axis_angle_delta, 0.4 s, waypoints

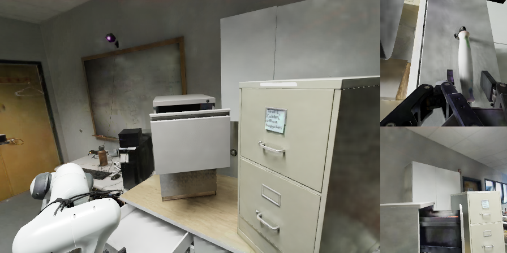R 221 292 -89, 68 -72 -14, -20 0 -98, 41. Camera -197 -536 781, 82 52 -23, 53 -85 -5

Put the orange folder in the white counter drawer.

position: -3.7 5.9 1.0; rotation: -0.26 0.95 0.19 0.5; gripper: 4.5
